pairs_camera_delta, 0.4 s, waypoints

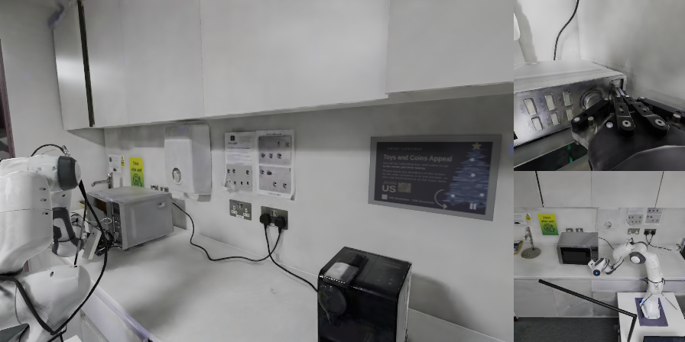R -692 364 1257, 52 32 79, -23 94 -24, 0. Camera 555, -1 -99 -13

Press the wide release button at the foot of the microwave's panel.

position x=-9 y=-7 z=-9 rotation rx=-0.2 ry=+0.1 rz=-0.1 grip=+1
